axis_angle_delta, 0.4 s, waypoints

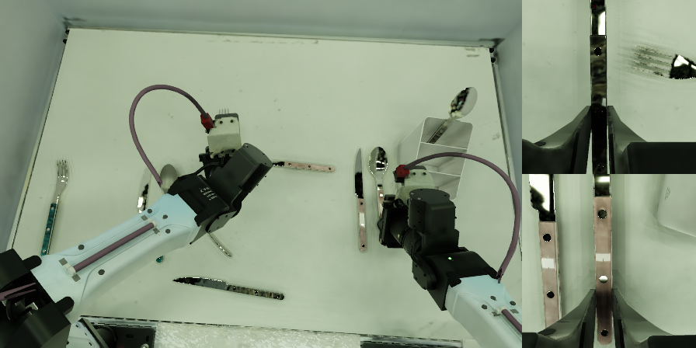R 274 -261 25, 55 5 -83, 5 -100 -2, 12. L 355 81 63, 65 11 -75, 16 -99 0, 12. Camera 157 -4 749, 28 2 -96, 6 -100 -1

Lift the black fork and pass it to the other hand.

right position: -0.3 -0.7 -0.5; rotation: -0.57 -0.12 -0.81 2.5; gripper: 0.0
left gripper: 0.0
